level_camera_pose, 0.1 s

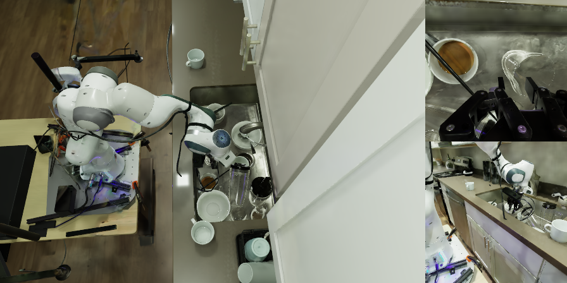R 4 1254 543, -10 98 19, -5 -20 98, 36. Camera 1220, 0 89 45, 100 0 0
R501814386490598519495480598036

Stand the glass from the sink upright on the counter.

R501814386491598520495480598036
